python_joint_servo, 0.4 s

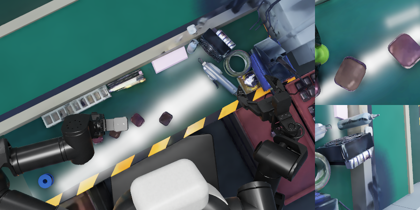R joints 19 -7 -27 -153 19 70 60, 377 -337 208, 78 22 -58, 27 -96 0, 92. L joints -72 64 -101 -141 22 72 -36, 280 216 56, 1 -8 -100, -100 5 -1, 22. Camera 263 4 1422, 5 -1 -100, -11 -99 0
right.servo_j([0.324, -0.115, -0.480, -2.666, 0.331, 1.217, 1.052])
right.gripper.move(0.092)
left.servo_j([-1.253, 1.118, -1.756, -2.460, 0.379, 1.260, -0.621])
left.gripper.move(0.022)

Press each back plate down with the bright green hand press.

left.servo_j([-1.251, 0.833, -1.612, -2.236, 0.769, 1.416, -0.353])
left.gripper.move(0.011)
